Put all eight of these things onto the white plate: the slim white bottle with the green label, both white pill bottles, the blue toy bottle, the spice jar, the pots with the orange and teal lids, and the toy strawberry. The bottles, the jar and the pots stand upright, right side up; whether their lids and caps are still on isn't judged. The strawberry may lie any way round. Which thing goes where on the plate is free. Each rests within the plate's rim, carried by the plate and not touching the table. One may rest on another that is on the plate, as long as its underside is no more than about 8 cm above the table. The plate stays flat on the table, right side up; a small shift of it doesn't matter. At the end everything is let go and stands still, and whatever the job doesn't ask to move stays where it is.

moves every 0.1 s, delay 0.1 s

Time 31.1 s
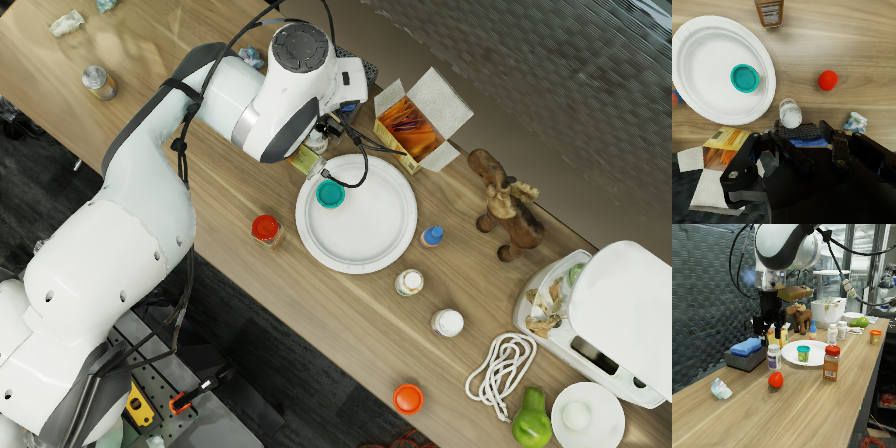C580 R493781340499600504420497560066e425676245

R504497490495503499500
R504495490495503499500
R503496489495503499500
R503496489495503499500
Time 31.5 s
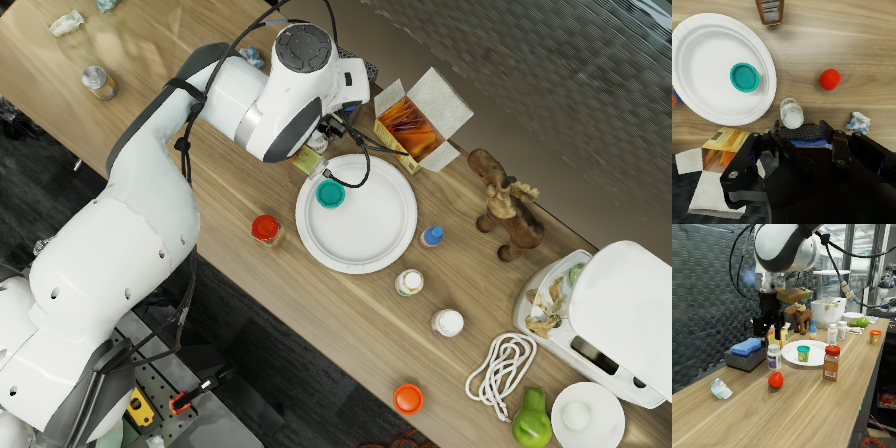C580 R494781339499600503420498560066e426677246

R503497491496503500500
R502498493497502500500
R501498496
hold
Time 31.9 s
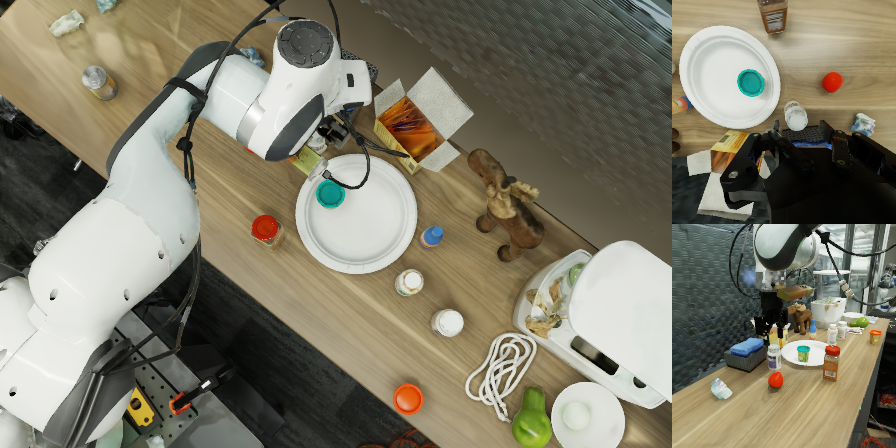C580 R495781337499600499422500562066e426677246

hold
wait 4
R500506501
R500512502
R500517503
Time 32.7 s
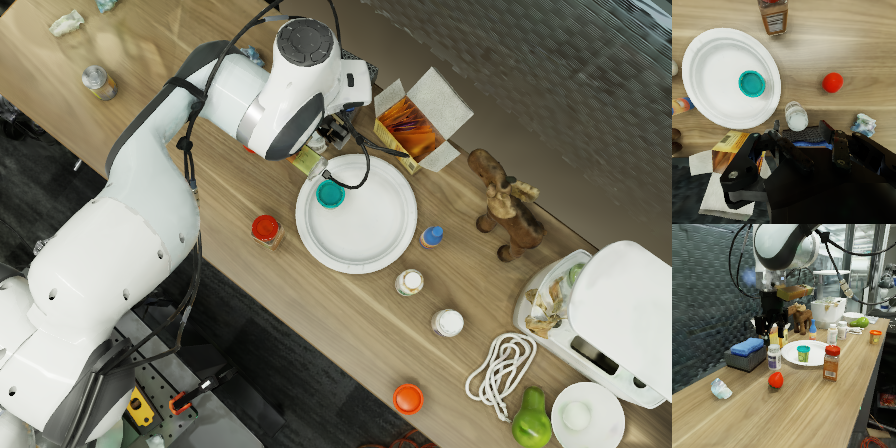C580 R494781337499600499422500562066e426678246

R501521503
R502517504
R503512505
R503507505503500498493
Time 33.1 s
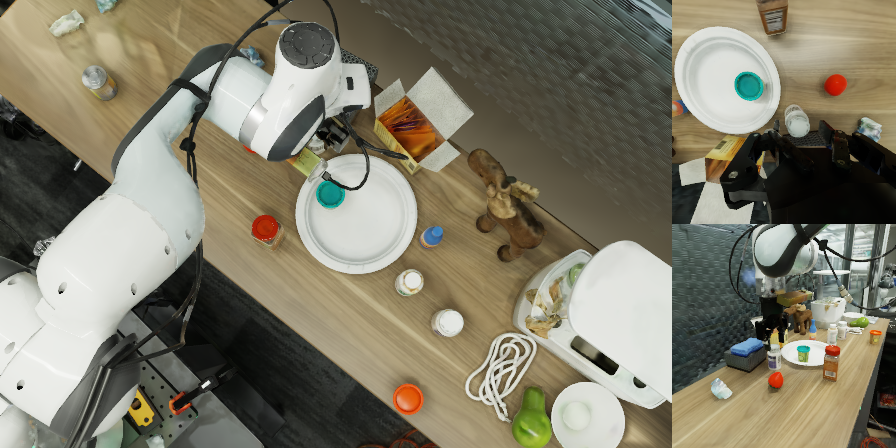C580 R494785337498600497422500562066e427679247

R503503505503500498493
R503503504502500498490
R501503502502500499495
R500504500501500499492
